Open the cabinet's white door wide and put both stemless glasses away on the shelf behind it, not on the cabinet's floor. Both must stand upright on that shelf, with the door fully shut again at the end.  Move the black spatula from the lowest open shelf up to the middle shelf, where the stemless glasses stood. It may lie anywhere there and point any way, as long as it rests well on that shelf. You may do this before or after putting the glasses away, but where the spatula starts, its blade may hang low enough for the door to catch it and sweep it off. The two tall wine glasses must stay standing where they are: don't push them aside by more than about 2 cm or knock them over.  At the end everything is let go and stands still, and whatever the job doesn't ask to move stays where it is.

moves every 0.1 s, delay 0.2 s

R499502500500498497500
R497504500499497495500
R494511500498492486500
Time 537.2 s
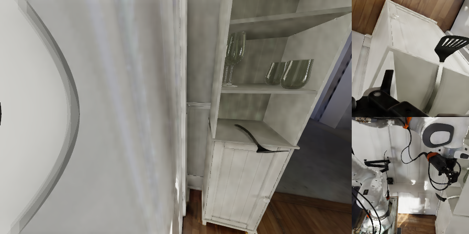C522 R633503323487599509404489476088e645421198

R491517501497488479500
R486523502496484472500
R483526504495482468500
R483527506495479467500
R483527509495478467500
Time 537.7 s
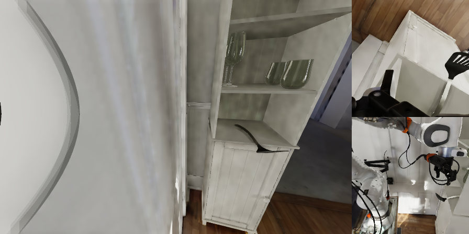C522 R629510322511599506409512459088e642420203

R484526511496476467500
R484524512496475468500
R484524513496474469500
R483523513496473470500
R483523514497472471500
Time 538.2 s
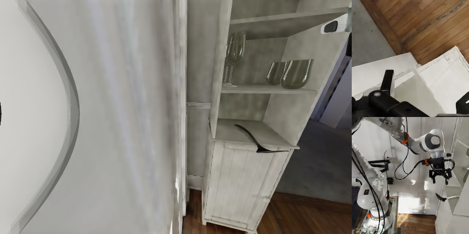C522 R623521324549586512441543431088e636419215

R482523515497471472500
R482524516497470473460
R483525515497470474460
R483526515497469475460
R483527514496468476470
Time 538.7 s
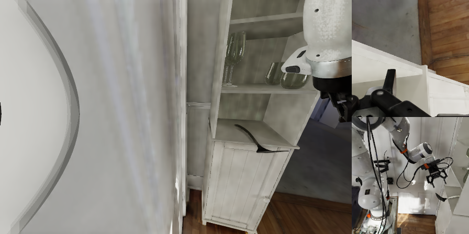C522 R616530329568566533491552415075e631420228

R483526515496466477480
R484526515496465478490
R484525516495464479500
R483525516494464480500
R482526517493463481500
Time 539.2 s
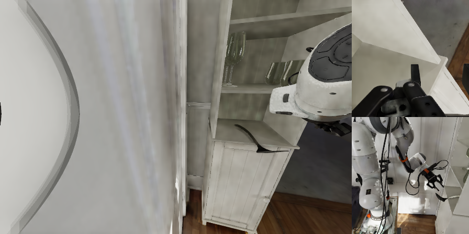C522 R610541335564548561543543421045e628422239

R481526517492462482500
R482527517492462482500
R485527518492462483500
R486528519491462484500
R487529519491462484500
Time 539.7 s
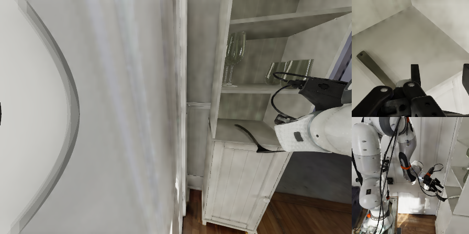C522 R601551341537541583584523451045e627424247

R489526518491465485500
R490524517492468487500
R492518513494476490500
R493513511495482493500
R494508508497490495500
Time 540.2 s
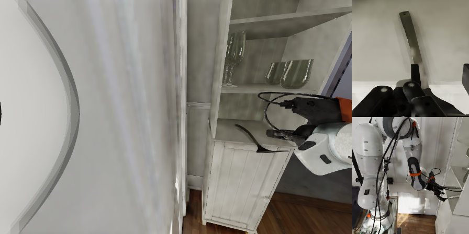C522 R597560347505545589600504492045e630426252

R496504506498494497500
R497502504499497498500
R499501503
R499500503
R500500504
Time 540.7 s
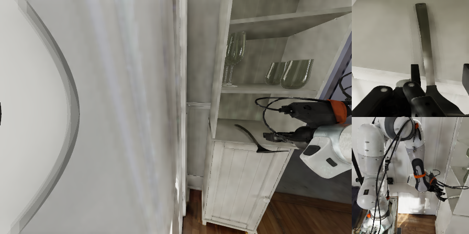C522 R595562348500546589600500500045e631427255

R500500503
R501500503
R501501502
hold
hold
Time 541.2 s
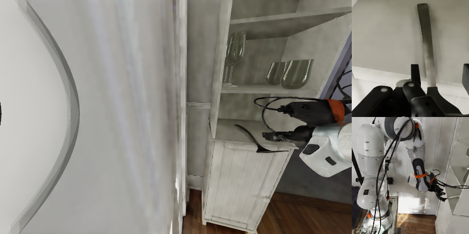C522 R595562349499547588600500501045e631427255

hold
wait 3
R500501503
R500504507
R501511517499500500500
R501518526
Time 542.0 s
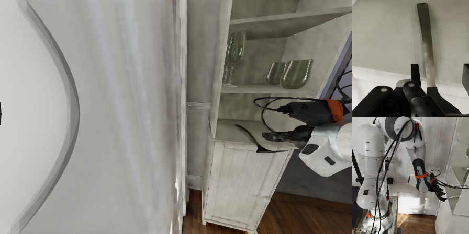C522 R595562350499547588600500501045e631428257

R501526537498500500500
R500532544497500500500
R499535546497499500500
R498536545497499501500
R497533537
